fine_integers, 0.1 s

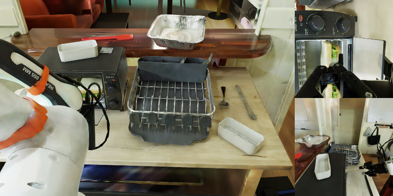R 391 249 102, 88 14 -46, -43 -17 -88, 60. Camera -154 -254 713, 72 35 -60, 43 -90 -2
39099,24893,10211,-17314,13308,-9156,5987

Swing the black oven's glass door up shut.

42790,26161,16464,-16947,13088,-9329,5920
